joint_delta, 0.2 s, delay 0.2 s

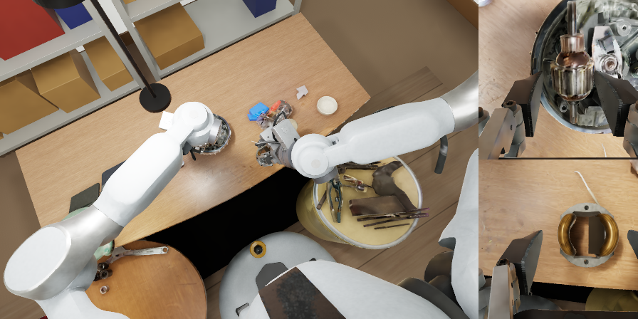R joints 21 32 -85 125 123 -11 58, 408 -177 250, 42 5 -91, 12 -99 0, 70. L joints 165 73 -116 -82 -160 -20 -73, 540 -12 251, 24 -5 -97, 67 -72 20, 44. Camera 215 27 1049, 25 -13 -96, -50 -87 -1

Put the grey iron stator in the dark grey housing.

R500500500500500500500499 L453438491429498609492499
